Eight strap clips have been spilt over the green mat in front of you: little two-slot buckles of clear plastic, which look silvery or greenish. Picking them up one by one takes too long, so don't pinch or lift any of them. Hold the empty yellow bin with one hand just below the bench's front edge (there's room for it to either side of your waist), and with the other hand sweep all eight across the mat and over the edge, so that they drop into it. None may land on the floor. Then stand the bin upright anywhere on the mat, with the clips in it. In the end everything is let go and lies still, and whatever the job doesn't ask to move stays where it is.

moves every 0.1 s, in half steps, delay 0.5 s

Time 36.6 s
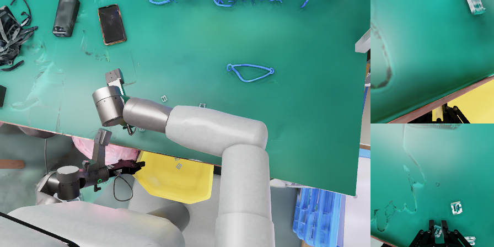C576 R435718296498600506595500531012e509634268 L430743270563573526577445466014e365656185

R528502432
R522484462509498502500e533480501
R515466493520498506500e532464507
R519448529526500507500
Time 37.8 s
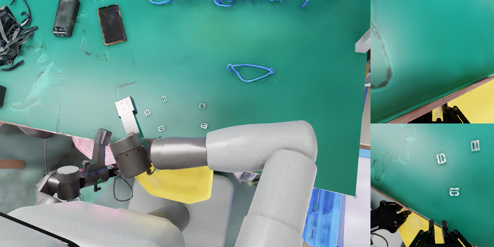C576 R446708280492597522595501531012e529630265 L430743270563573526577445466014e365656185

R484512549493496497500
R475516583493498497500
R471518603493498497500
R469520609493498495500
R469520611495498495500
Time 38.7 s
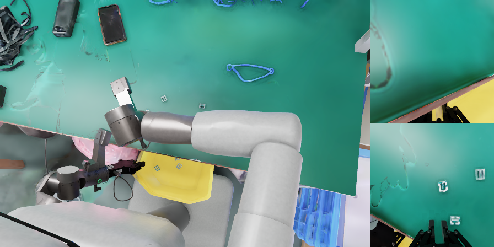C576 R440713299494599515593500536012e518627269 L430743270563573526577445466014e365656185

R500522484491500498500
R511508467490500494500
R517502449491498496500
R524502443e542522487
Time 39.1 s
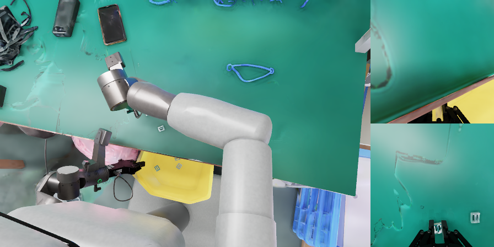C576 R436716315496599512593499537012e507629271 L430743270563573526577445466014e365656185

R528504441e550524485
R523504436
R525502435
R525502435
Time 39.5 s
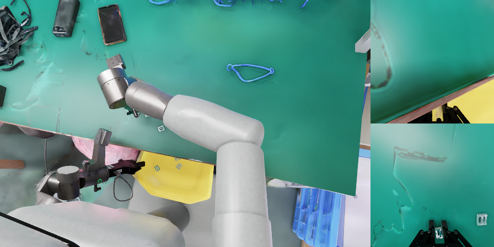C576 R436718309498600506593500538012e507632269 L430743270563573526577445466014e365656185

R525504435
R525504435
R527504437e536486496
R525502437e533480501
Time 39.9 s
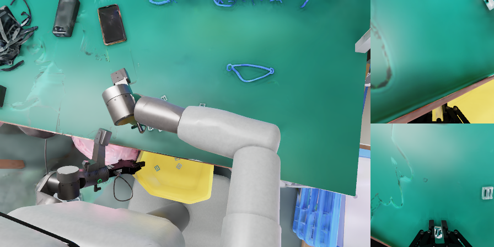C576 R441718297498600506593500538012e515635267 L430743270563573526577445466014e365656185

R528500443
R528500441
R520482469509504504500
R509464494518506508500e528466504
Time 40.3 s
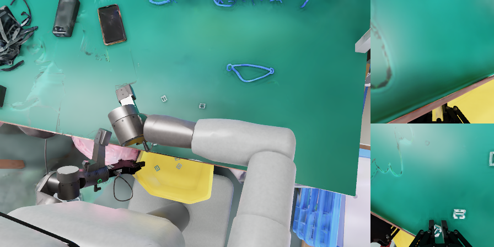C576 R445719284497600505593501537012e522636264 L430743270563573526577445466014e365656185

R510450525525506509500e525448513
R514444546526504507500
R513466532515504503500
R506488511
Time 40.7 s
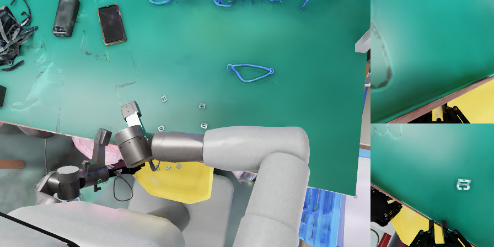C576 R449717274497600508593500537012e528633264 L430743270563573526577445466014e365656185

R503498503
R503500503
R503500503
R503500503
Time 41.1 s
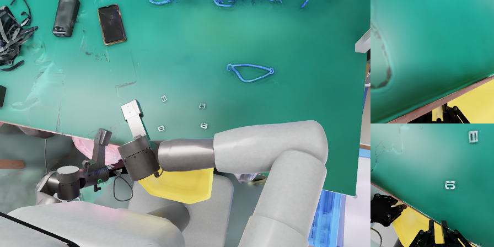C576 R450708279492597522594500533012e533628264 L430743270563573526577445466014e365656185

hold
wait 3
R502504526496508501500
R504508554492518500500
R503512589492522500500
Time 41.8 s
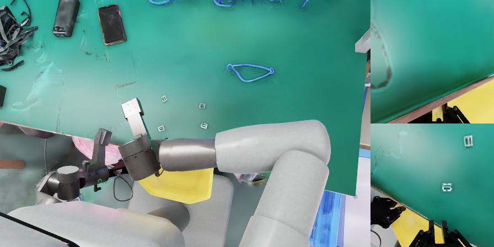C576 R451708279492597523594500533012e533627265 L430743270563573526577445466014e365656185

R499514607492520500500
R501516616491520498500
R501514616491520498500
R501514616492522500500
R501514615492522500500e428526510
R499514597492520500500e425534504
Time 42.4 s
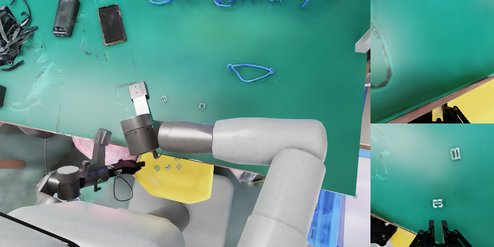C576 R452711295496599517598501520012e529626266 L430743270563573526577445466014e365656185

R493516569488522501500
R494522538492516500500
R492526518496510501500e455528491
R491520486496502501500e490538484
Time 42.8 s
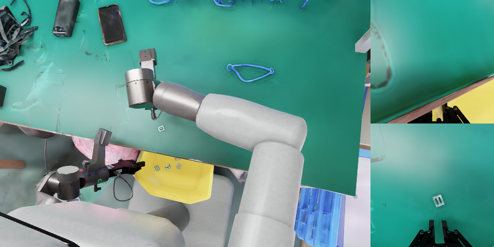C576 R454714319499599511600500505012e519627269 L430743270563573526577445466014e365656185

R482510457497498503500
R483504442498492502500
R490504437498492500500
R491504432498492500500
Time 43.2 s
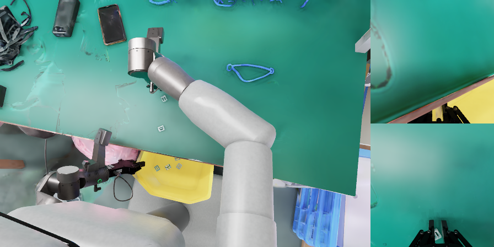C576 R455717330501600507600499494012e509631270 L430743270563573526577445466014e365656185

R491504432500490502500
R493504432500490502500
R495504431500492500500
R495502431498492500500
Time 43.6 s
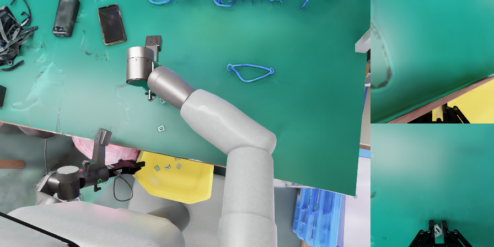C576 R452718320501600505600500496012e512636267 L430743270563573526577445466014e365656185

R495502431498492500500
R495504431500492500500
R497502433500490500500
R500500434500490500500
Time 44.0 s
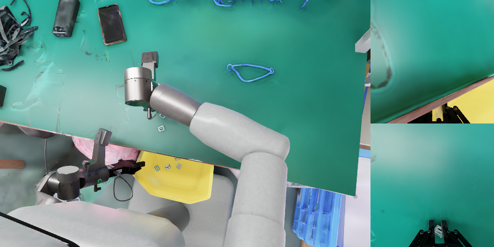C576 R451718307500600506600500502012e519639264 L430743270563573526577445466014e365656185

R502500436500492500500
R502500434500492500500
R502500434500492500500e515486503
R502500436500492500500e513484503
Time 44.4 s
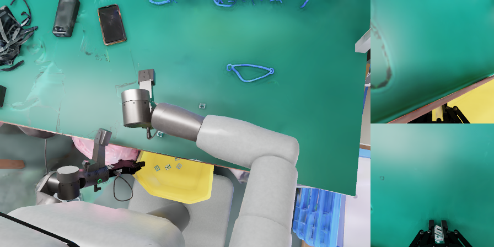C576 R450719294499600505600500507012e524639262 L430743270563573526577445466014e365656185

R504500436500494500500
R502480465511496502500
R501462494521498504500
R504448526525498503500e513448520
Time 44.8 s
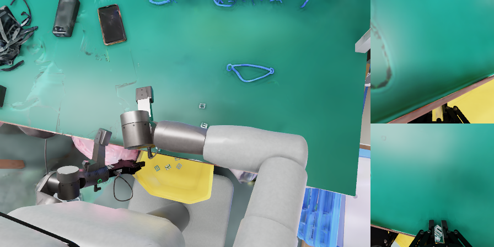C576 R451719281499600505599500511012e527638262 L430743270563573526577445466014e365656185

R509446539525498503500e515444519
R507464531517498502500
R502488508
hold
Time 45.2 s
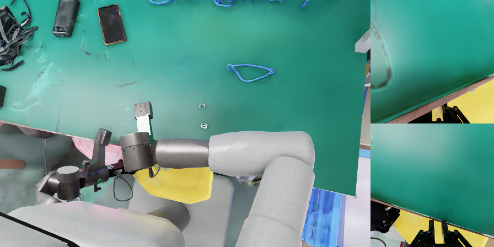C576 R451715274498599513599500513012e530634262 L430743270563573526577445466014e365656185

hold
hold
R517504523496502501500
R537510549492504500500
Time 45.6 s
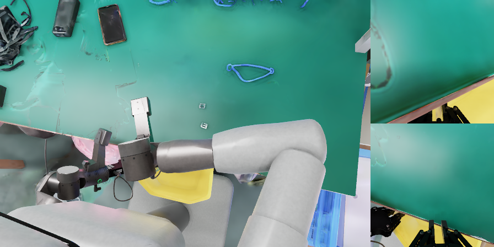C576 R453708279497597524599500514012e533627264 L430743270563573526577445466014e365656185

R563514582491508498500
R572514593491510498500
R579514599491510498500
R577514598492510500500
R577514600494510499500
R577516598491510498500
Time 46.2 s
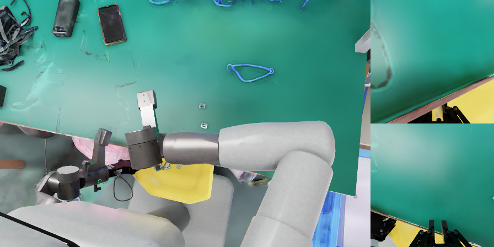C576 R458710287497598518599501513012e536625263 L430743270563573526577445466014e365656185

R566514584491510498500e490518500
R553510574491508498500e482526502
R527520539492506502500
R510528518496504501500
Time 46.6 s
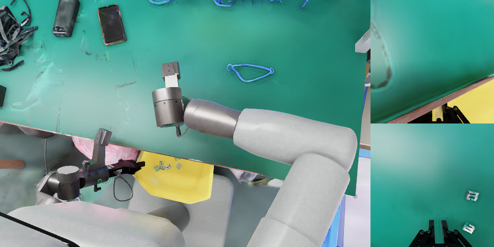C576 R473714306498599512600501508012e540622262 L430743270563573526577445466014e365656185

R499520484496490501500
R496508462498478500500e517520482
R504502446498476500500e535518472
R509504437498476500500
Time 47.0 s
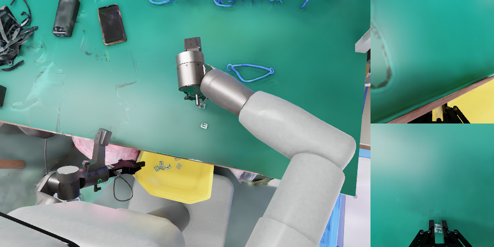C576 R485716320500600507600500502012e539624262 L430743270563573526577445466014e365656185

R512504434498500500500
R512504432498526500500
R503504432498536500500
R491504432498534500500
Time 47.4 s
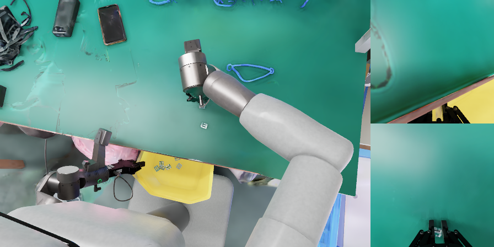C576 R485718315499600506599500514012e541627260 L430743270563573526577445466014e365656185

R485502432498532500500
R483502432498534500500
R481502433498528502500
R481504433498522502500
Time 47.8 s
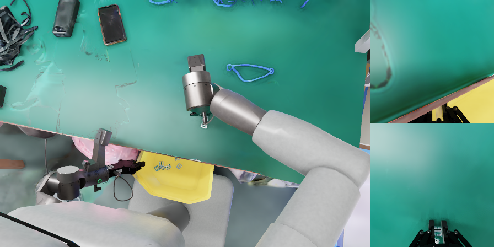C576 R487719303500600506600500502012e547628254 L430743270563573526577445466014e365656185

R483504434498516500500
R481502434498512500500
R479502435500512500500
R478502435500514500500
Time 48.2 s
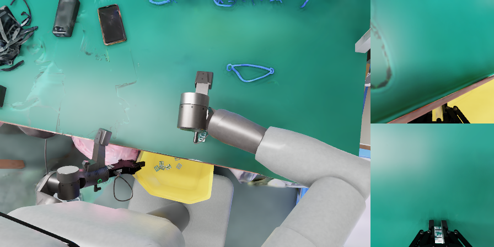C576 R484718290501600506598500478012e550632250 L430743270563573526577445466014e365656185

R475502434500512500500
R474500438503508497500
R483480469511494495500
R495460497519482492500
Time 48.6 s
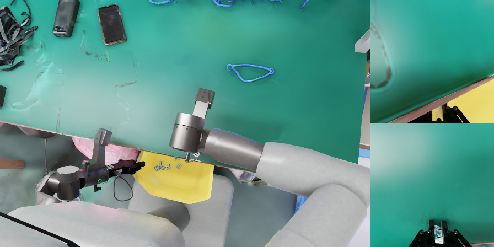C576 R481719279502600506594500466012e551634248 L430743270563573526577445466014e365656185

R506446529523482491500
R508442543523482493500
R505464534516490497500
R502488510506496499500
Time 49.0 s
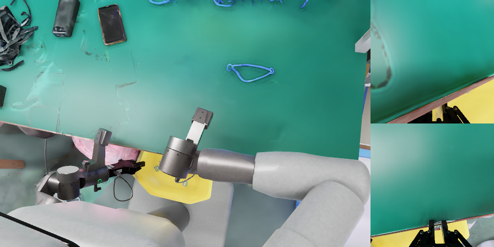C576 R477718267504600509592500461012e550631250 L430743270563573526577445466014e365656185

hold
hold
hold
hold
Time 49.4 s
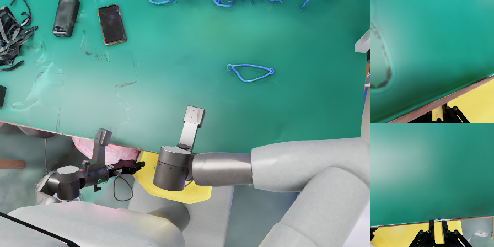C576 R478708274507597523596501471012e549622256 L430743270563573526577445466014e365656185

R500486527500482500540 L471500506
R501472553502464500540 L443500513
R507462578506458499540 L404504521
R510460582506454499526 L385504525
R510464572506462501515 L370504525
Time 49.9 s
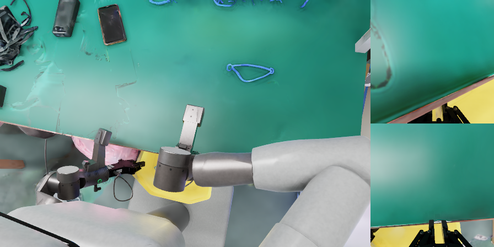C576 R478708273507597524596500471012e549620256 L430743270563573526577445466014e363656185

R509470561506472501505 L367504521
R507484533502486500500 L368504496
R505492515 L368506476
L380498449
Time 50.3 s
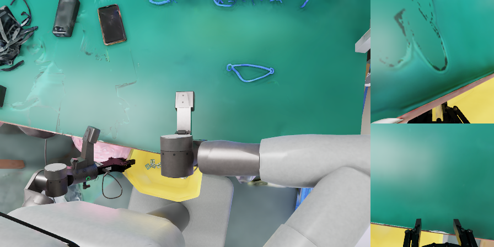C576 R477703285499597525600500504064e552614255 L415743273564572525576444466014e357654187

L392490436
L414458445
L427432459e473420471
L446400479e479416470
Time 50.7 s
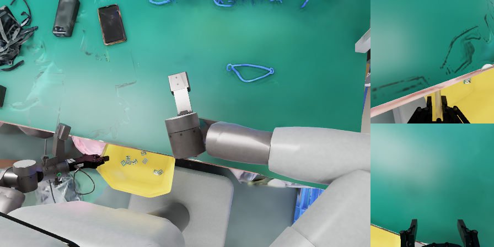C576 R479699292496596527599500516069e554609254 L391743273565572526576445465014e347647188

L456386485
L459378493
L459378493
L458382497e521456467
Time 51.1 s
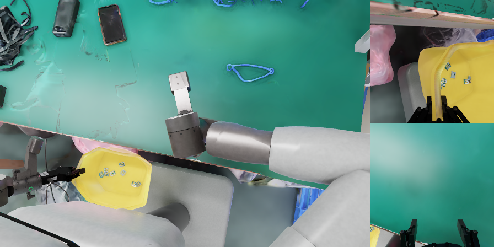C576 R479699292496596527599500516069e554609254 L373735263564572526576445467014e342634183

L460384503e525472472
L470402533
L481420551
L498448582
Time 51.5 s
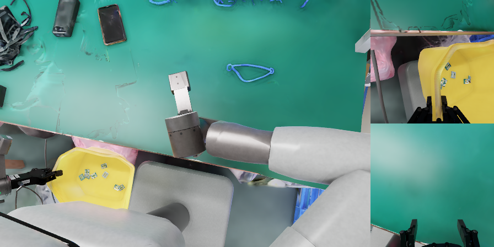C576 R479699292496596527599500516069e554609254 L366711261564572526576444466014e341620177

L510468608
L519484625
L522492628
L525496630
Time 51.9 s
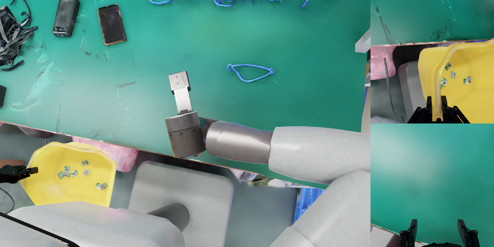C576 R479699292496596527599500516069e554609254 L361691265564573525577445467014e340617177

L525494630
L524496628e458510624
L524496626e463486627
L513516597
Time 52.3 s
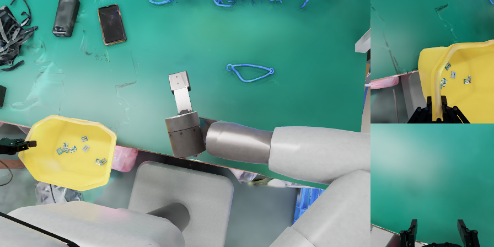C576 R479699292496596527599500516069e554609254 L364688287563573525577445467014e331624192

L509532576
L503534542
L498530519e488470531
L497516507e491472516
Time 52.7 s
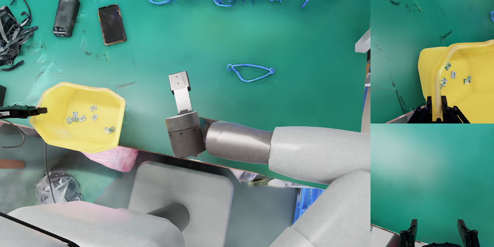C576 R479699292496596527599500516069e554609254 L370688312564573525576445466014e324630213

L494508501
L494502501
L495500503
L493500504
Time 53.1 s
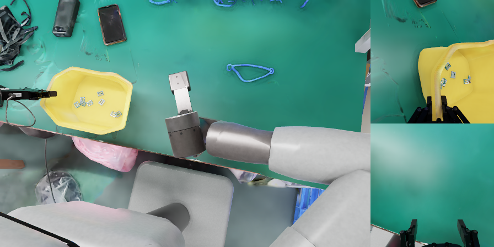C576 R479699292496596527599500516069e554609254 L372694322564572526576445466014e321627226

L493500504
L495500503
L497500503
L497500503
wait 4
L498500500500500500530
L498500500500500500530
L496490501500500500525
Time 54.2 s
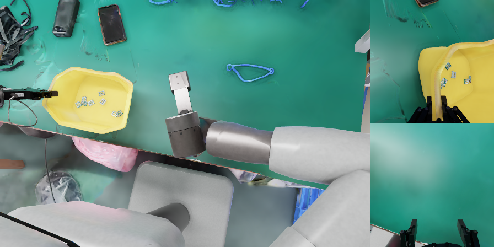C576 R479699292496596527599500516069e554609254 L371695322564573525576445466014e320624228

L492480502500502500507e495478505
L481460506e493470506
L471448508
L466444514
L467444516
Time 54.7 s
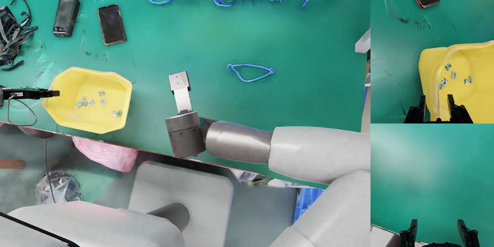C576 R479699292496596527599500516069e554609254 L370694323563573526577445466042e320623228

L474456512
L479466509
L490484500e497480503
L496496499e496484501
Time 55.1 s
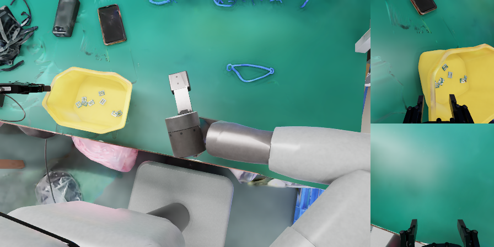C576 R479699292496596527599500516069e554609254 L366684325564573525576445465043e319620229

L497508495
L499506496
L501504496
L501504496
